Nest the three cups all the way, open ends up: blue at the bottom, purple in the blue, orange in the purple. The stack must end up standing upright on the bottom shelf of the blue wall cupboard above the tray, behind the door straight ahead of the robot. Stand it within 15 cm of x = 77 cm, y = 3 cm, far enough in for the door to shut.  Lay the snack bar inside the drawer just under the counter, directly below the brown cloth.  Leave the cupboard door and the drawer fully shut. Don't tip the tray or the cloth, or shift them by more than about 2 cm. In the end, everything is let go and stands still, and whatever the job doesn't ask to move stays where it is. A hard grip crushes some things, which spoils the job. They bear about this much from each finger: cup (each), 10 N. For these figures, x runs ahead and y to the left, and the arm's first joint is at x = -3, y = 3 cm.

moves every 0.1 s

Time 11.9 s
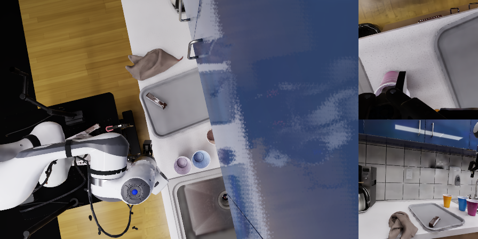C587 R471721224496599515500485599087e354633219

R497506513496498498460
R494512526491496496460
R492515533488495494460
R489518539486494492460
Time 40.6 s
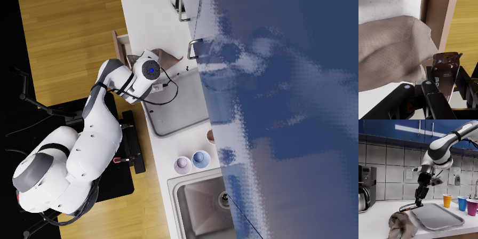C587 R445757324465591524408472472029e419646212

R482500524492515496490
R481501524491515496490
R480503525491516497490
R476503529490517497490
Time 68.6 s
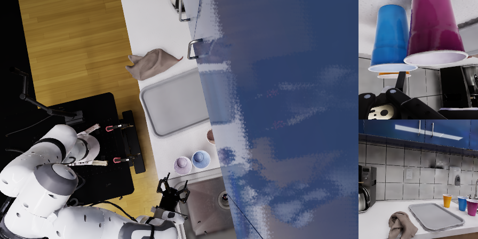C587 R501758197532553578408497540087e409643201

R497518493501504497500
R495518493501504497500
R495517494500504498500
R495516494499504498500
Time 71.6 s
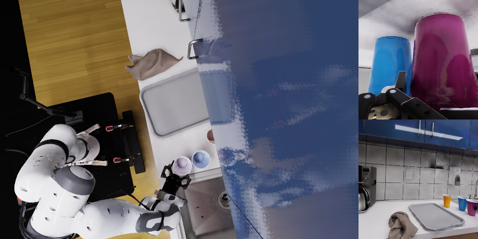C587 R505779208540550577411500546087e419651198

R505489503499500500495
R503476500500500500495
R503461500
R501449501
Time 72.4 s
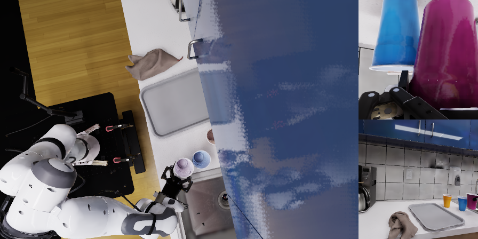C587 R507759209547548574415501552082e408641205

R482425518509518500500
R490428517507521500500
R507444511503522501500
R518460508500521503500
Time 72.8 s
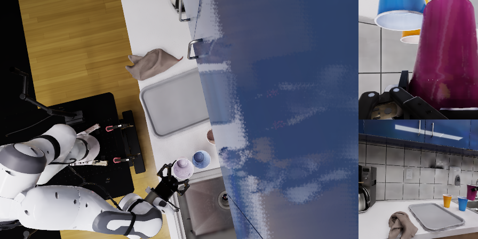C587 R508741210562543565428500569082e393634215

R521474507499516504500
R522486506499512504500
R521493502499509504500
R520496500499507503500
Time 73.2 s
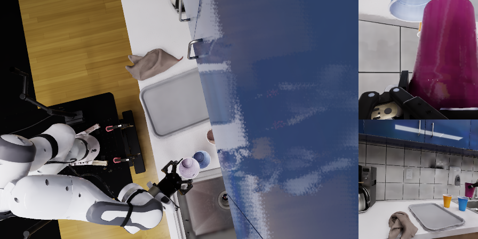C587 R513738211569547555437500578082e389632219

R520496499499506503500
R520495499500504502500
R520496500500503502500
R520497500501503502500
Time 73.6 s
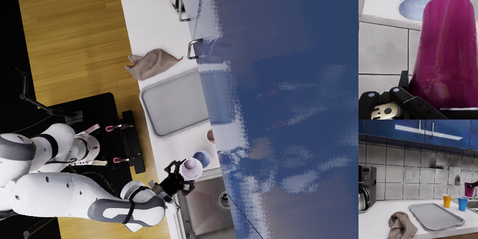C587 R517738210571549551441501580082e390632220

R520498500501503502500
R520499501501503502500
R518498502501503502500
R515497503
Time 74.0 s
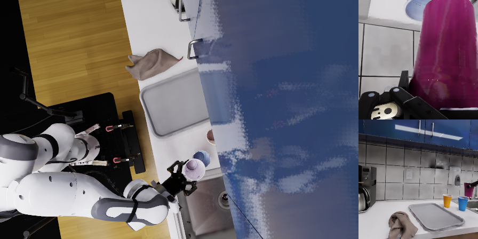C587 R519739209571550549443501582082e392633219

R513497503
R511496503
R510496503
R508497502
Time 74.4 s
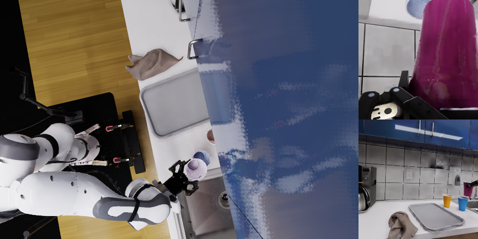C587 R521738210572550549444500583082e393633219

R506498502
R503500501
hold
hold
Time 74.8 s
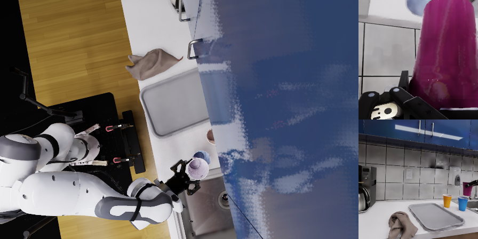C587 R523738210571550549444499583082e394633219

hold
R498499499
R498499499
R498499499
R498499499
R498499499
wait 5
R510498506
R521496510
R525499512
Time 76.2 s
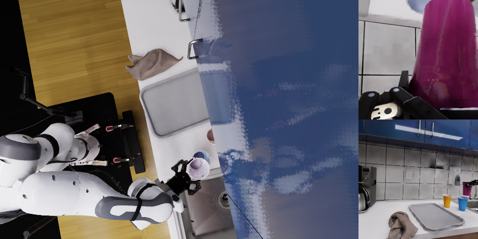C587 R524737211572550549444500583082e394633219

R526506511
R520517507
R515525503
R512537500
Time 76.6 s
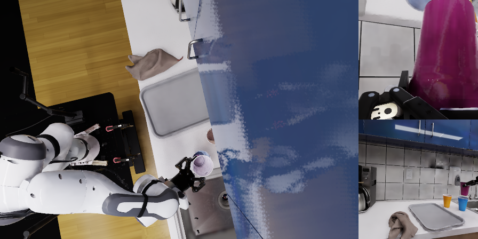C587 R528739213571551550443499582082e398634218

R510546500
R509539500
R509541500
R510541499
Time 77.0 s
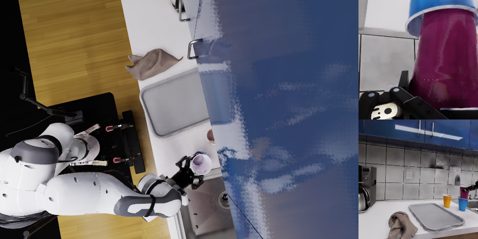C587 R528751213570551549443498582082e404637215

R510539499
R509538500
R509527500499500498505
R509517500499500498505
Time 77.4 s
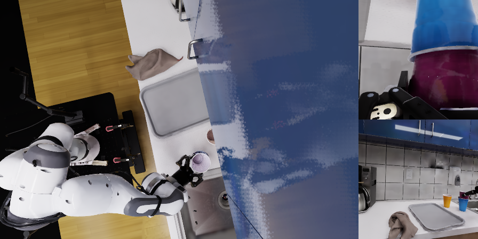C587 R528760213570552549443498582085e410640213

R509508500
R508503500
R507502500
R506502500
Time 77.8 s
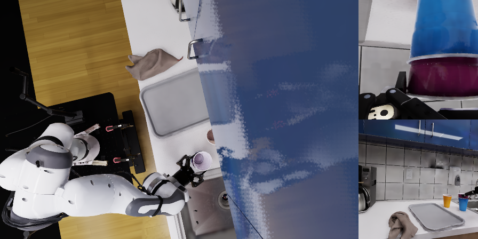C587 R529761213570551549443499582087e411641213

R505503500
R504504500
R502503500
R501502500
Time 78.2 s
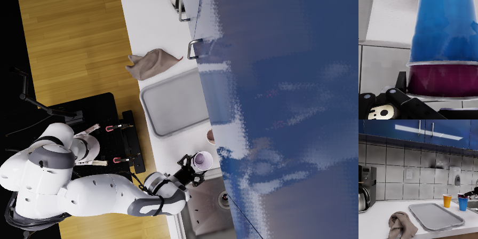C587 R530762213571551549444500583087e413642212

R499500499497500504500
R497499498494500509500
R495499497491500513500
R493497498490500516500
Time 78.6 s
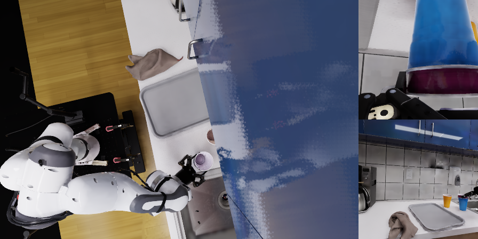C587 R530764212567558546443501582087e413642213

R492494498490500517500
R491492497489501518500
R490492496489501518500
R489492496489502517500
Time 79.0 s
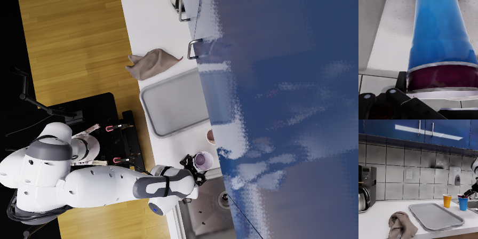C587 R529764212555574539442500582087e412641217

R489493495489502517500
R488494495488502517500
R489494494488502517500
R489494494488503516500
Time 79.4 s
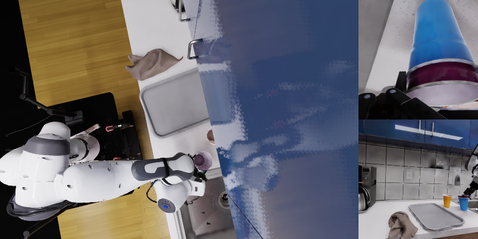C587 R527764211541586530441500581087e412640219

R489494494488503516500
R489495495489503516500
R488495496489502517500
R488496496490502518500
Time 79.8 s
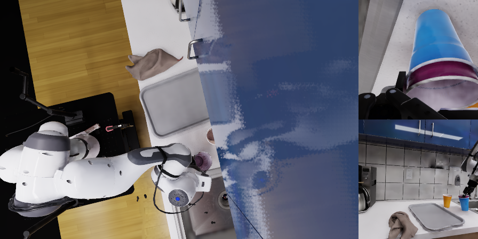C587 R526764210527594518442501581087e412640222

R488496495489502518500
R489498493489503518500
R489499491490503515500
R488501490492503513500
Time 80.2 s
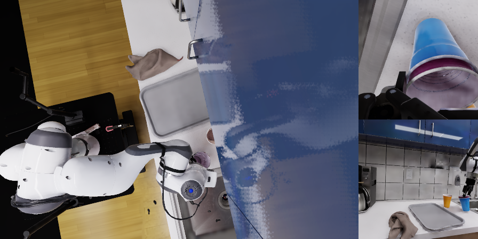C587 R524763210513599509442500581087e413641223

R485502487494503509500
R482502484496503506500
R479500483497502505500
R476498484498502504500
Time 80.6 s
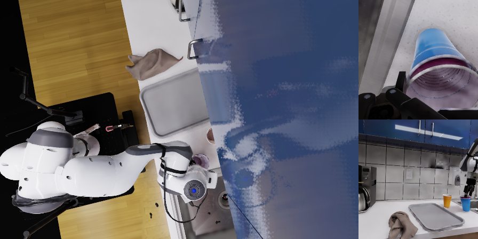C587 R522763206510599506443500582087e413641223

R474480485498501504500
R471462487498501503500
R474463490
R477470494
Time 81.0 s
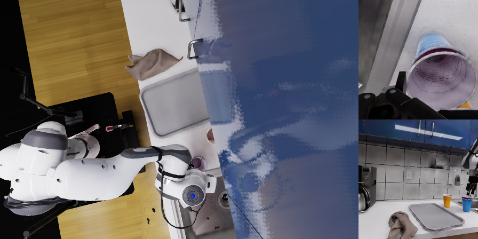C587 R519757203509599506443500582087e410639223

R479483496
R480494497499501503500
R482498497499501503500
R486498497
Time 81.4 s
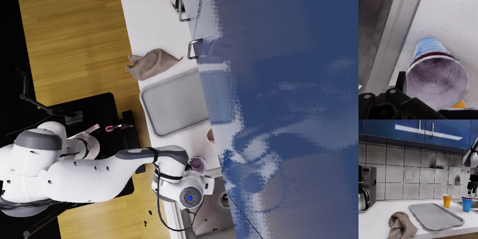C587 R516755203507600506442500582087e406637222

R491496498
R496495500
R499496502
R501498502
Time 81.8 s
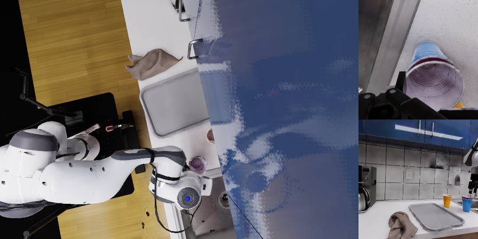C587 R514753202507600505443500582087e404636222

R502501501
R502502500
R502502499
R502502499
R502502499
R502502499
R502502500
R502502500
R502502500
R514503509499503496500
R527504517498506492500
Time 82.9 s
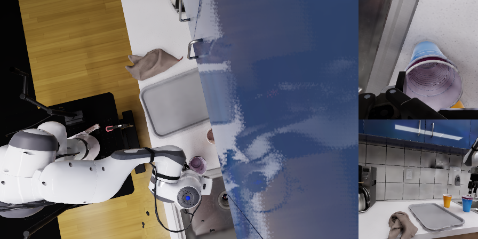C587 R515753203508600505444500583087e405637222

R534504522497507490500
R539506527496508488500
R541506529496510486500
R542505529496511485500
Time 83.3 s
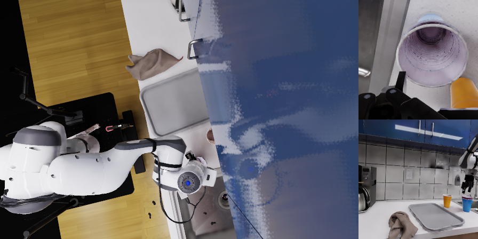C587 R525755211519598501452508587087e408638225

R541505531497512484500
R540504531498513484500
R534503527499512485500
R533502528499513484500
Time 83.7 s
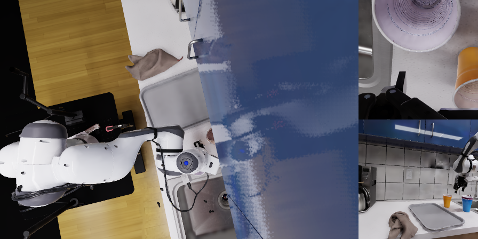C587 R536756222533594496465516592087e412640228

R533500528499515483500
R524500521499512486500
R521499524501513486500
R520496524502515484500
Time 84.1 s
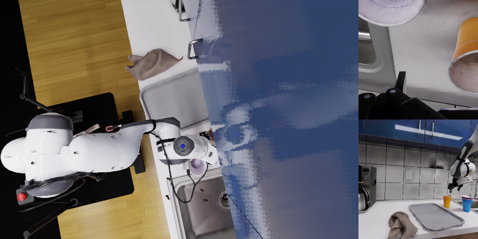C587 R543756230544589490480520596087e415642234

R517493526503518482500
R513493529504519481500
R506492529506519481500
R501490528507518481500
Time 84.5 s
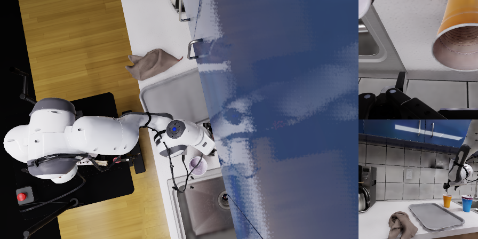C587 R546754238556581484503517598087e414645246

R497491525507518481500
R494492523506518480500
R492497521505518479500
R491501519503518478500
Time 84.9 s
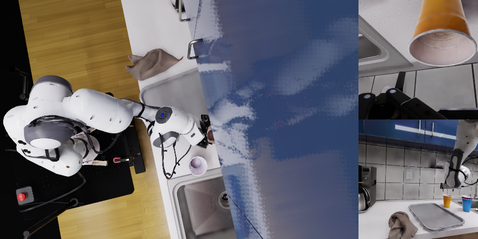C587 R542755245564573478525507597087e409650265

R489507515501516477500
R489510511498514478500
R494504506497509481500
R497501502495506484500
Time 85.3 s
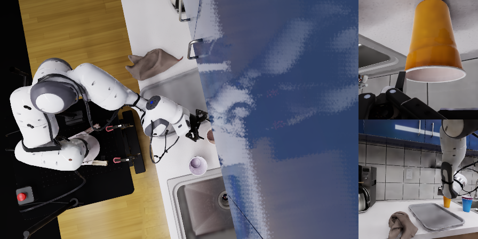C587 R536763250570564469539502592087e402665286

R500497499495503486500
R500495499496502488500
R500494501497501489500
R500492503498501491500
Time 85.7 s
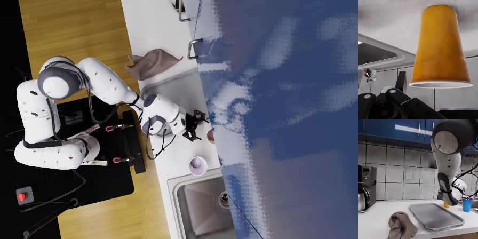C587 R535766248573557463544502590087e399676295

R499492505498500491500
R499492506499500492500
R499493507499499492500
R499493507499499493500
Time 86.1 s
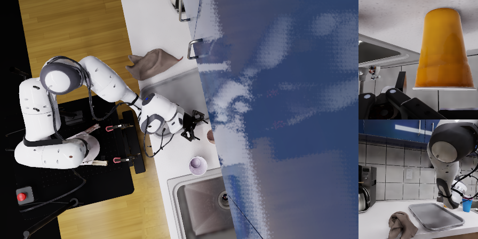C587 R533768248574554460546502589087e397682298

R500492507499499494500
R501490508500498495500
R502489508500498495500
R502488508501498496500
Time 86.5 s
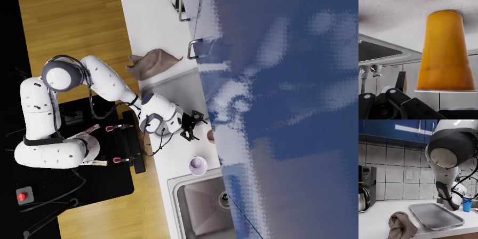C587 R533769247575552459546503589087e396685300

R502488508501498496500
R502488509501498496500
R502489508501498497500
R501491505
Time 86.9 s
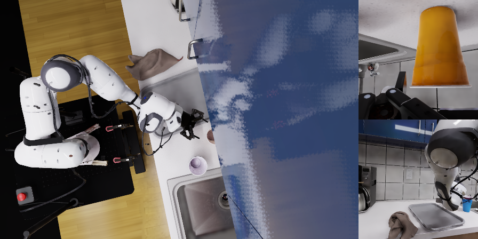C587 R533767250577551461545500589087e395685300

R501494501
R501496498
R501498498
hold
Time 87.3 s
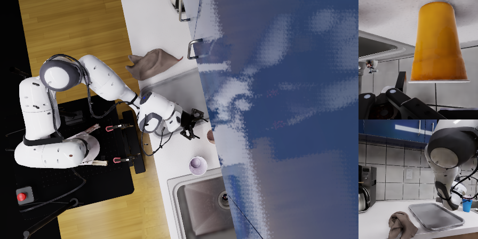C587 R533766249577550461545500589087e394685300

hold
hold
hold
R507514497
R513527495
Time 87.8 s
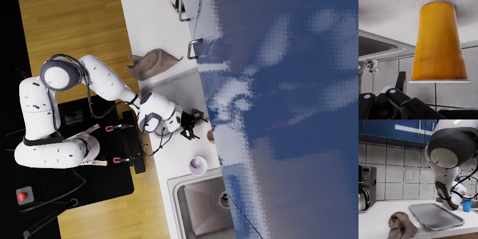C587 R533767249577550461545500589087e395686300

R514528495
R522532493
R527533491
R532528490
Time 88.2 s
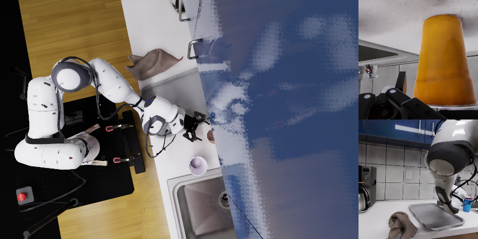C587 R537774246577550461544502590087e401691300

R535523489
R535516489
R533513491
R523511496
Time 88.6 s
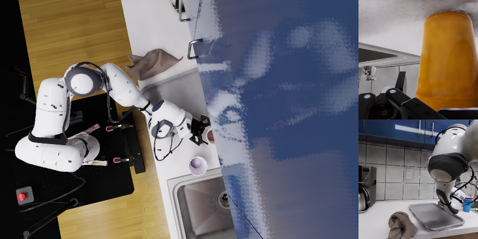C587 R546777242577549460545501589087e409695298

R515510501
R508495504501499501495
R504481505500499501495
R501465503
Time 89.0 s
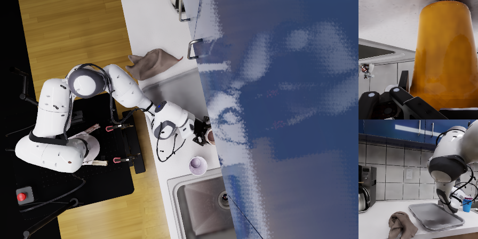C587 R549774241579548460545501589082e411695296

R497455502
R486447494500501503500
R476444487499502504500
R465445478498504504500
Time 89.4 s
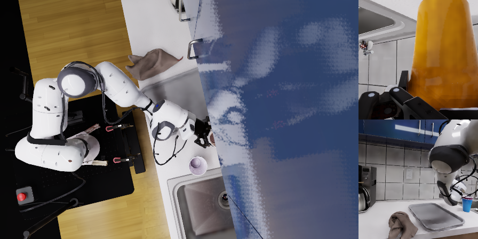C587 R549755239581543459544502590082e407687296

R457448472497505505500
R451454468498506506500
R448458465499507506500
R450470466502508506500
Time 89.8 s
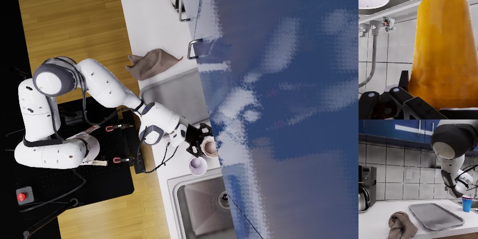C587 R539737228579539452550506587082e397677296

R454481468504508506500
R460491473505507507500
R469497481505505506500
R474504485506505506500
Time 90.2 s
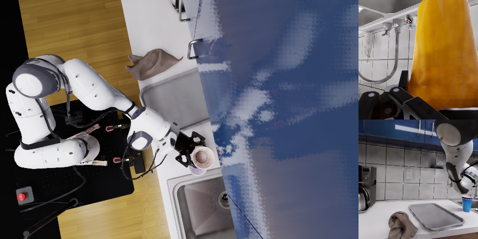C587 R528730218575541447556505583082e390670294

R478509487507504506500
R481510489507504505500
R484510491507504505500
R487509494507503504500
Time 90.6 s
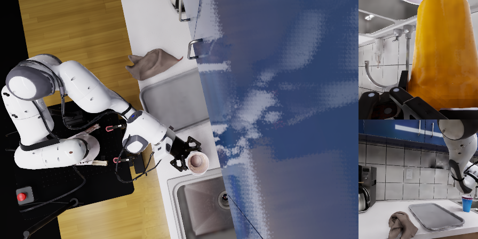C587 R522732213571544445559504580082e388667293

R490508497507503504500
R491507498506502504500
R492506498506502503500
R492506498506502503500
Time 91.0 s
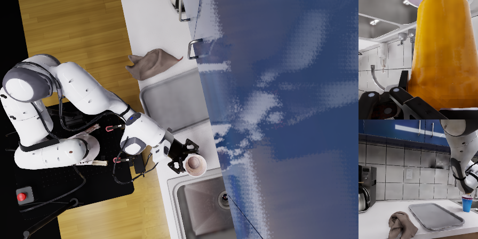C587 R520732211570545445561502579082e387665291

R492506499506502503500
R495505501505502503500
R497505503505501503500
R499504505504501503500
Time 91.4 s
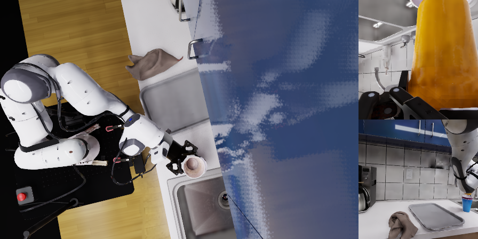C587 R518733209569546444562501578082e387664291

R499504505504500503500
R499503505504500503500
R499503505504500503500
R500503505503500502500
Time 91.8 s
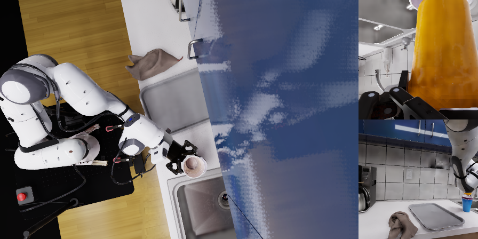C587 R518733210568548445563501578082e386662290

R501503504
R502502502
hold
R502499500
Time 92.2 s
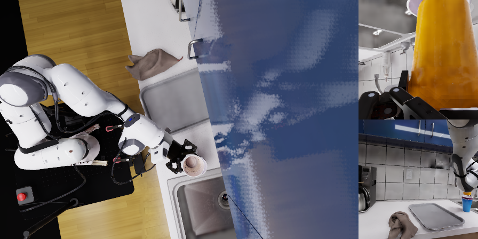C587 R518734211568550446562500578082e386661289

R502498499
R502498499
R502498499
R502499499
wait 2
R500500498
hold
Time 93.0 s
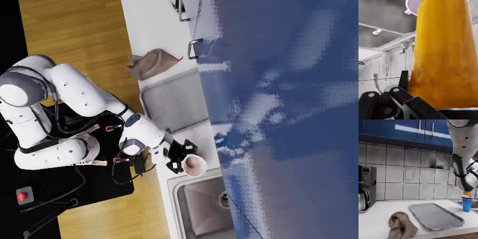C587 R518734211568550446562500578082e386660288

hold
hold
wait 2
R510498492
R519497485
